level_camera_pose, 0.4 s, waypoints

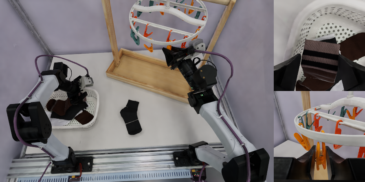R 116 476 493, -50 -33 80, 84 1 54, 20. L -335 795 456, 39 89 21, 38 6 -92, 73. Camera 888, -2 85 52, 100 2 0
R529619373450467580584501554020 L416699364539589521538506408073

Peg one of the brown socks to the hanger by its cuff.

R529619373450467580584501554000 L417688361540590519538502408068
